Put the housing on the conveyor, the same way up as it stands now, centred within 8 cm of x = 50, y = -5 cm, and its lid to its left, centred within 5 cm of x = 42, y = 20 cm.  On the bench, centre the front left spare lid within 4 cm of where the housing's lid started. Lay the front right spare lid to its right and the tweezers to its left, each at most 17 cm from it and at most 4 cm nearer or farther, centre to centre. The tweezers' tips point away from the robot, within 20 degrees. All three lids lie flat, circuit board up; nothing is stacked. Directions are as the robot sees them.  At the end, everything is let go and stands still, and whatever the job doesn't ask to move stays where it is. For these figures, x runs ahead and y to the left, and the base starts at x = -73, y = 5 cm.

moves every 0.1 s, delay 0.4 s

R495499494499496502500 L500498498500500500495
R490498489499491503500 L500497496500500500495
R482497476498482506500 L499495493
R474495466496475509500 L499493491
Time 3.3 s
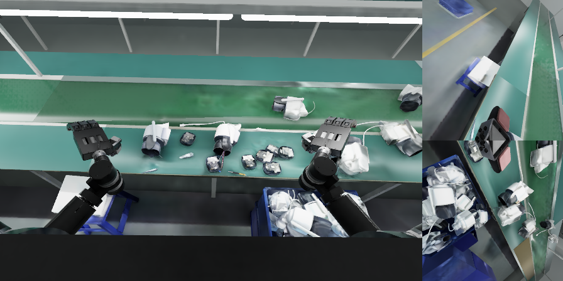C556 R629695374491562578599503510117e622651255 L371700373515566574598496483122e376652257 E500556

R471494459496472510500 L500490487
R468493456496469511500 L500488484
R468494455495468511500 L500486482
R470494456495468511500 L500485481
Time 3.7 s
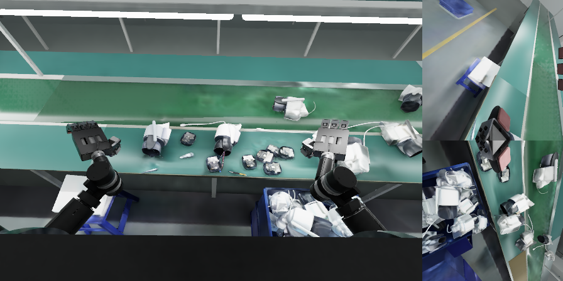C556 R622694367470563571595511530117e633651244 L372698371515566574598497483117e375652255 E500556

R471493455495469510500 L499484480
R472492455495469510500 L499483479
R477488451497470510500 L500482478
R485485448499473509500 L500482477
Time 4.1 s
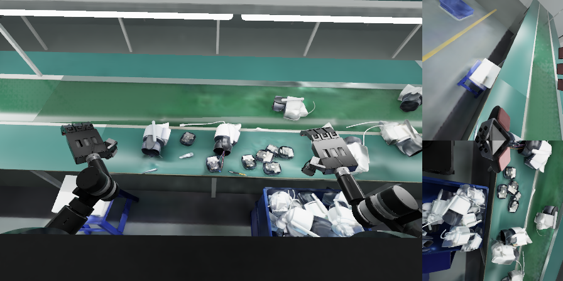C556 R606692349430557543567529569117e660640229 L372692364515566574598497483117e372653249 E500556

R496483446500479506500 L499482477
R507480446501484504500 L500483478
R518477447503491503500 L500484480
R527476450505497501500 L500484481
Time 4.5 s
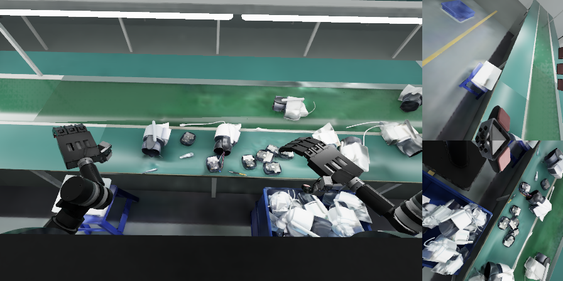C556 R592687328411545502523541588117e680623225 L371684355515566574598497483117e369653241 E500556

R532477451504501501500 L500485482
R534476452504503500500 L500487484
R532478455504503500500 L500490487
R530480458504503500500 L500491489
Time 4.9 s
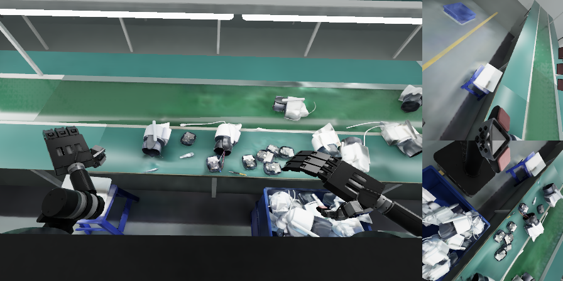C556 R596677306410541486502537593117e686611209 L371677346515566574598497483117e367653234 E500556

R521487470502502500500 L500494492
R513493480500501500500 L500497495
R506496491 L499498497
R502499497
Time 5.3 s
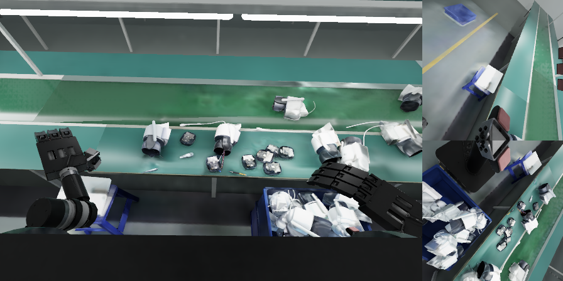C556 R609666287409542493505528596117e687592190 L371671340515565574598496483117e366653230 E500556

hold
hold
R500507500e499508500 L500507500e500507500
R500514500e499515500 L500514500e500514500
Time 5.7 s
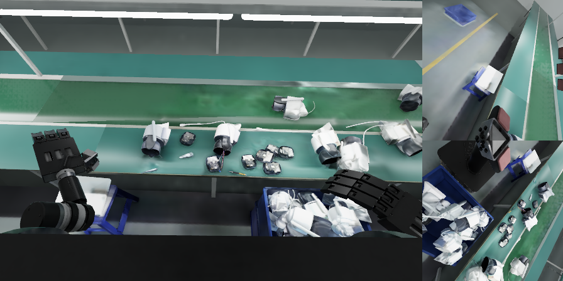C556 R614663280409542495507527596117e687582186 L371670338516565574598496483117e365653229 E500556

R500518500e500519500 L500519500e500518500
R500518500e500519500 L500518500e500518500
R500518500e500519500 L500518500e500518500
R500518500e500519501 L500518500e500518500
R500518500e500519501 L500518500e500518500
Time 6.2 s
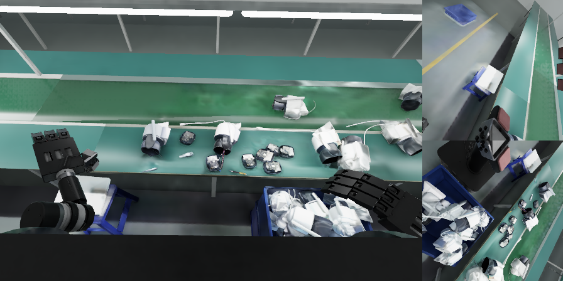C556 R615664281409542495507527596117e688583187 L372671340516566574598496482117e366654231 E500556

R500518501e500519501 L500518500e500518500
R500518501e500519501 L500518500e500518500
R500518500e500518501 L500518500e500518500
R500518500e500518501 L500518500e500518500
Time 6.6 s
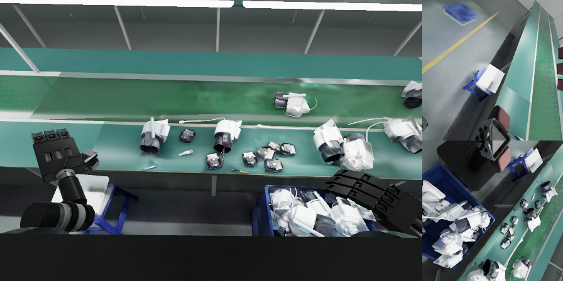C556 R616665283409542494506527596117e690584190 L372672340515566574599496483117e367655230 E500556

R500518500e500518501 L500518500e500518499
R500518500e500518501 L500518499e500518499
R500518500e500518500 L500518499e500518499
R500518500e500519500 L500518500e500518500
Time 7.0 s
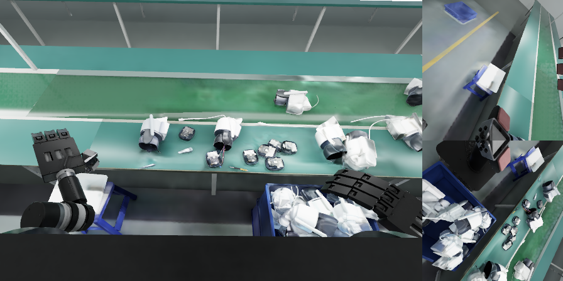C556 R615664283409542493505527596117e689583190 L371671338514566574599496484117e367653228 E500556

R500518500e500518501 L500518500e500518500
R500518500e500518501 L500518500e500518500
R500518500e500518501 L499518500e500518500
R500518500e500519500 L499518500e500518500
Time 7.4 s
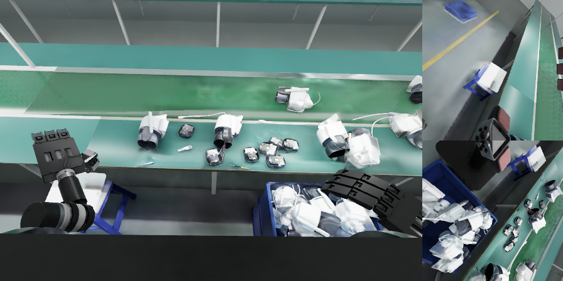C556 R615661280409542494507527596117e688580186 L372668337515566574598496483117e366651228 E500556

R500518500e500519500 L500518500e500518500
R500518500e500518501 L500518499e500518500
R500518500e500518501 L500518499e500518500
R500518501e500519501 L500518500e500518500
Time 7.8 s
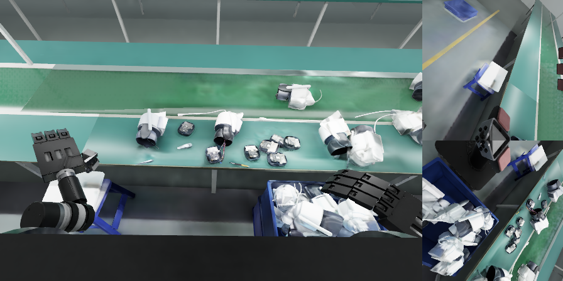C556 R623668280409542493506527596117e697587186 L379674335515565574599496484117e375657226 E500556

R500518501e500519501 L500518500e501518500
R500518500e500518501 L500518500e500518500
R500518500e500518500 L499518500e500518500
R500518500e500518500 L499518500e500518499
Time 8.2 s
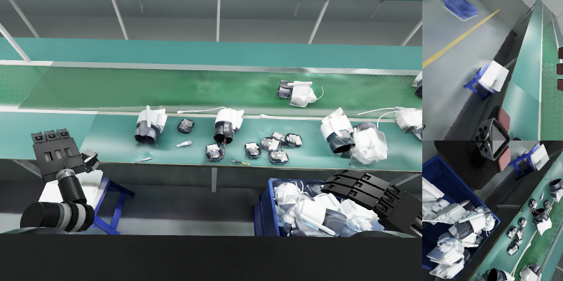C556 R616665282409542494506527596117e690584188 L373672338515565574599496484117e368655228 E500556

R500518500e500518501 L500518499e500518499
R500518500e500518501 L500518499e500518500
R500518500e500518500 L500518500e500518500
R500518500e500518500 L500518500e500518500
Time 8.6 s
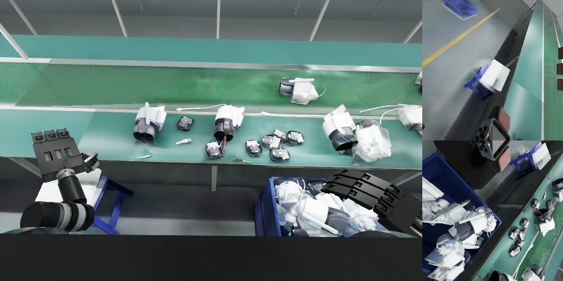C556 R613660282409542494506527596117e687579188 L370666339515565574598496483117e364649230 E500556

R500518500e500518501 L500518500e500518500
R500518500e500518501 L500518500e500518500
R500518500e500518500 L500518500e500518500
R500518501e500518500 L500518500e500518500
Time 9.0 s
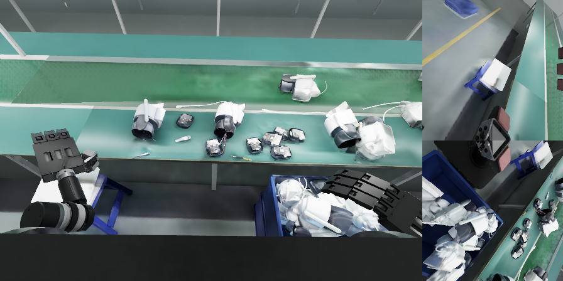C556 R615666282409542493505527596117e689584188 L371672337514566574599496484117e367655227 E500556

R500518501e500518501 L500518500e500518499
R500518500e500518500 L500518500e500518499
R500518500e500518500 L499518499e500518499
R500518500e500518500 L499518499e500518499
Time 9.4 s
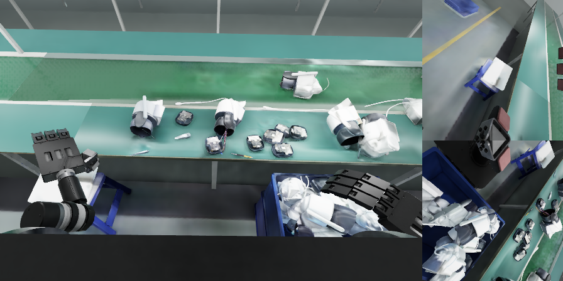C555 R617664280409542495507527596117e690583185 L375670339516566574598496482117e368653230 E500556

R500518500e500518500 L500518500e500518500
R500518500e500518501 L500518500e500518501
R500518500e500518501 L500518500e500518500
R500518500e500518501 L500518500e500518500
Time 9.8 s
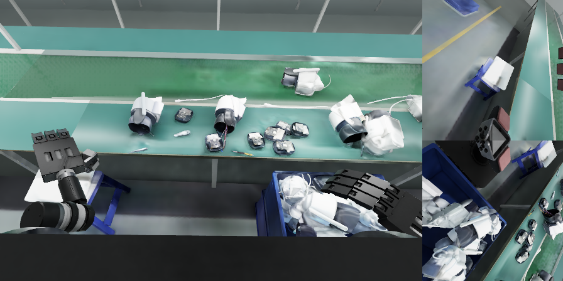C557 R617662277409542495507527596117e690581183 L374669336516566574598496482117e368652227 E500556

R500518500e500518500 L500518500e500518500
R500518500e500518500 L500518500e500518500
R500518500e500518500 L500518500e500518500
R500512500e500512501 L500512500e500512500
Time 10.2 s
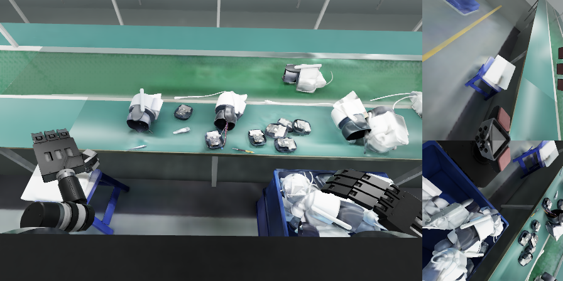C555 R614664282409542495507527596117e687583188 L371670340516566574598496483117e365653231 E500556

R499506500e500506501 L499506500e500506499
R499502501e500503500 L499502499e500503499
R500503501e500503500 L500503499e500504500
R500503500e500503500 L500503500e500505501
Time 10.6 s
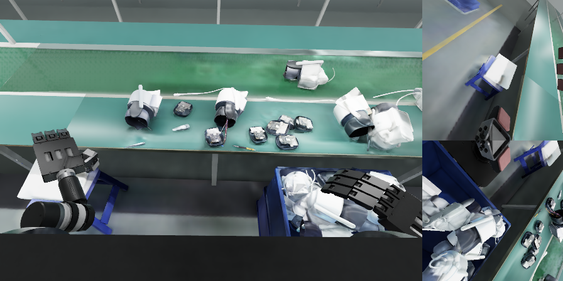C556 R615665280409542495507527596117e688584185 L372672338516566574598496483117e366654229 E500556

R500503500e501503500 L500503500e500506501
R500504500e500504500 L500503500e500505500
R500503500e500503500 L500503500e500504500
R500503500e501503500 L500503500e500505500
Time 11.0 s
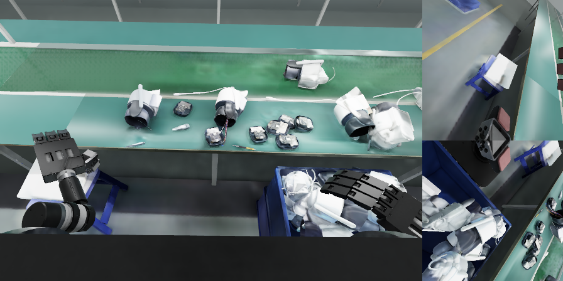C556 R614666280409542495507527596117e688585185 L372672338516566574598496483117e366654228 E500556

R500502500e501503500 L500503500e500506500
R500503500e500504500 L499503500e500504500
R500503500e500503500 L499503499e500503500
R500503500e501504501 L500503499e500504500
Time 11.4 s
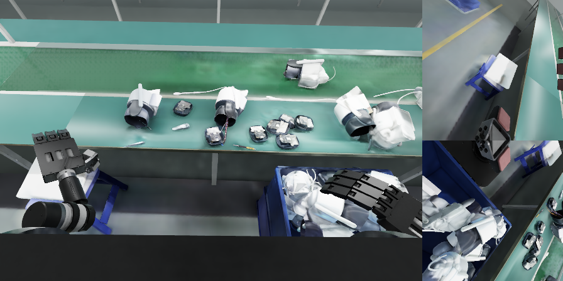C556 R618665281409542494506527596117e692584187 L375672338515566574599496483117e370654228 E500556

R500503501e501504501 L500503500e500505501
R500503501e501504500 L500503500e500506501
R500503500e500503500 L500502500e500504500
Re500501500 Le500502500
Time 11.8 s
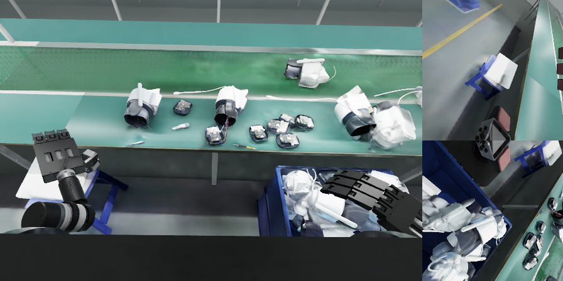C556 R618665281409542494506527596117e692584187 L375672338515565574598496483117e370654228 E500556

Re500501500 Le500502500
Re500501500 Le500502500
Re500500500 Le500502500
hold
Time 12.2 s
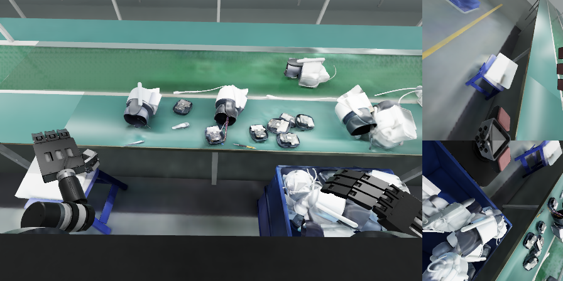C556 R614664283409542493505527596117e688583190 L370671338515566574599496484117e366653228 E500556

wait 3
B505499506
B509499511
B514499517
B518498520
B520498522
B520498523
B521497524
B520497524
B520497525
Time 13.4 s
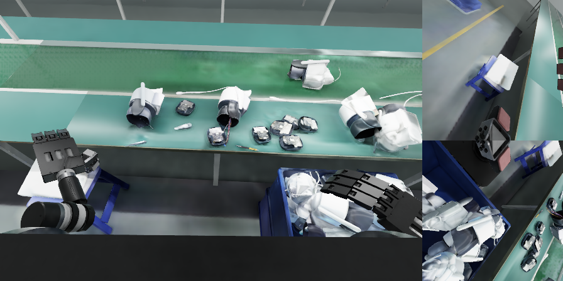C557 R614664279409542493505527596117e689583186 L370671332514566574599496485117e367653223 E500556

B520497525
B521497524
B521497525
B521497524
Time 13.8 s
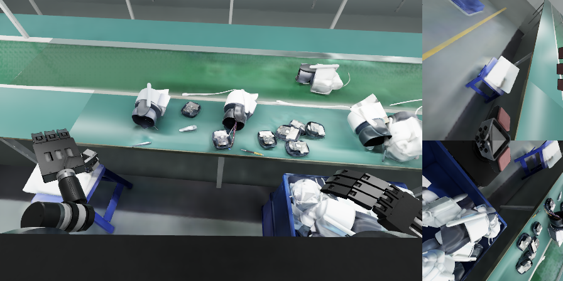C556 R614666281409542493505527596117e689585188 L371673336514566574599496484117e366655226 E500556

B521497524
B520497525
B520497525
B520497525
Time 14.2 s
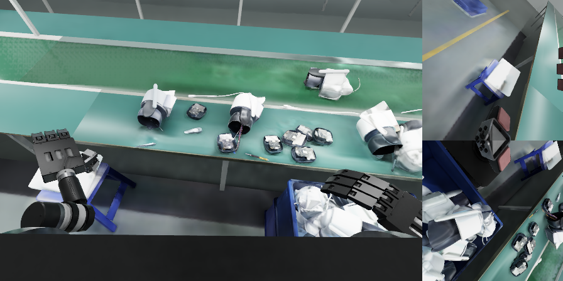C556 R615664282409542494506527596117e689583189 L371671338515566574599496484117e366653229 E500556

B520497525
B520497524
B521498524
B521498525
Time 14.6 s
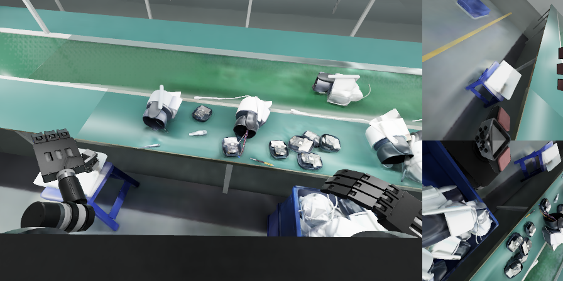C555 R616662284409542493505527596117e691581191 L372669337514566574599496484117e368651228 E500556

B521498524
B521499525
B521499525
B521500525
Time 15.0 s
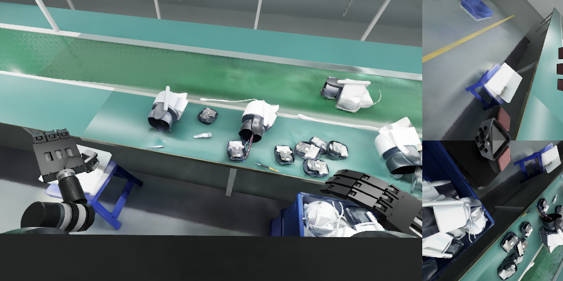C557 R615670279409542493505527596117e690589186 L371676333514566574599496484117e368659223 E500556

B521500524
B521500525
B521500524
B521500524
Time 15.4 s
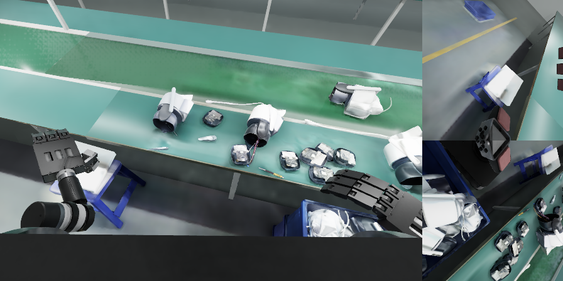C555 R615668284409542493505527596117e690587191 L372674338514566574599496485117e368657228 E500556

B521500525
B521500525
B521500525
B521500525
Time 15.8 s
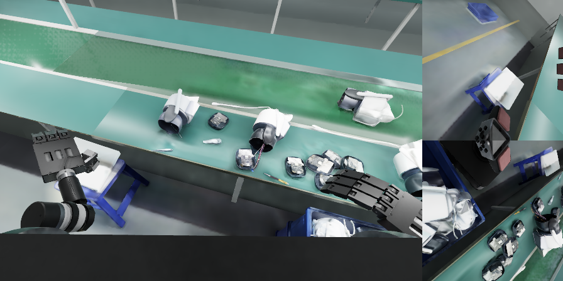C556 R614659280409542493506527596117e688578186 L370666335515566574599496484117e366648226 E500556

B521500525
B521500524
B521500524
B521500524
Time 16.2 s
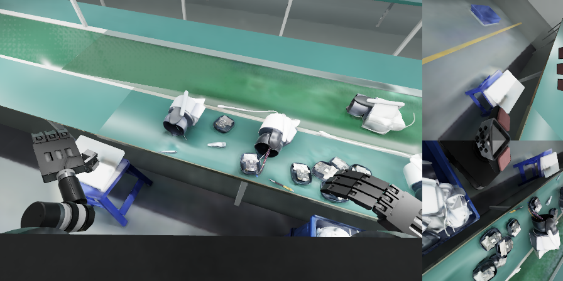C555 R614665282409542495507527596117e687584188 L372672341516566574598496482117e365654232 E500556

B521500525
B521500525
B521500525
B521500525
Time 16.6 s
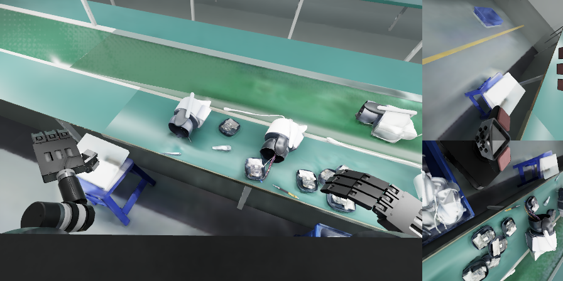C557 R613664281409542494506527596117e686583187 L370670337515566574599496483117e364653228 E500556

B521500525
B521500524
B521500524
B521500524
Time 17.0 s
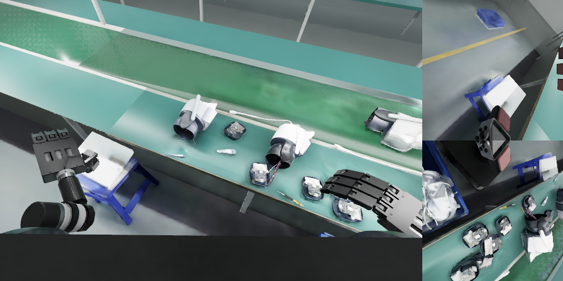C556 R614664283409542493505527596117e688583190 L370671338514566574599496484117e366653229 E500556

B521500525
B521500525
B521500525
B521500525
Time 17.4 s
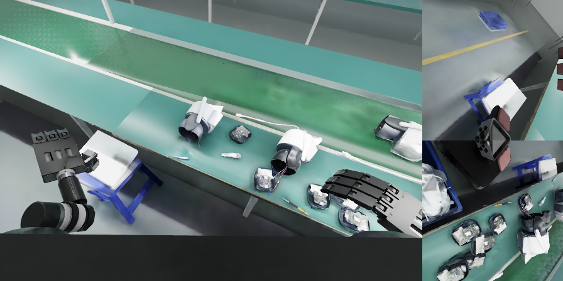C556 R613665283409542494506527596117e686584188 L370671340515566574598496483117e364654230 E500556

B521500524
B521500524
B521500524
B521500525
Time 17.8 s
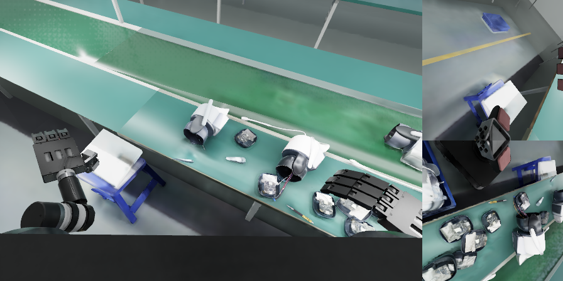C556 R616663287409542493505527596117e690582194 L372669342514566574599496484117e368652232 E500556

B521499525
B521499525
B521499525
B522500525
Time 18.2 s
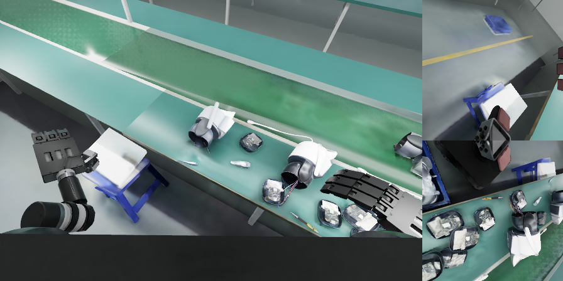C556 R614660281409542494506527596117e688579188 L371666338515566574599496483117e366649229 E500556

B522500525
B522500524
B522500524
B521499524
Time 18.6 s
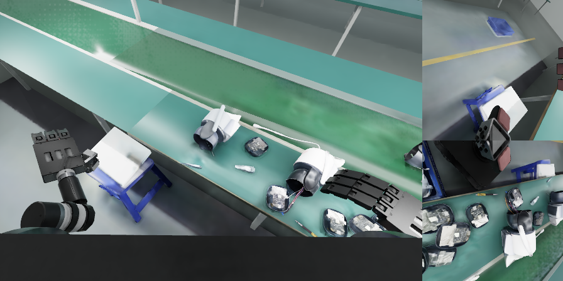C555 R613663284409542494506527596117e687582190 L369670339515566574599496484117e364652230 E500556

B521499524
B521499525
B521499525
B521500525
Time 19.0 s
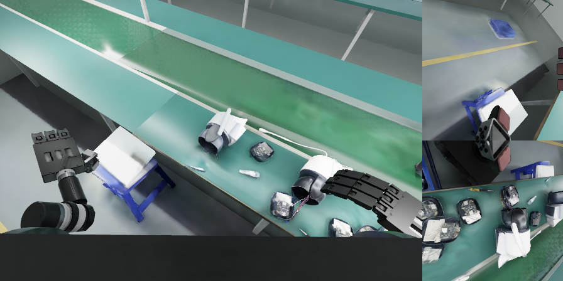C556 R616663282409542493505527596117e691582189 L372670336514566574599496484117e368652226 E500556

B521500525
B521500525
B517500519
B512500513
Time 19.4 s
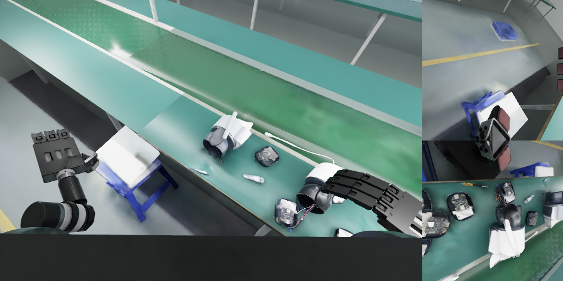C556 R613663281409542493506527596117e688582188 L370670337515566574599496484117e365652227 E500556

B508500508
hold
hold
hold
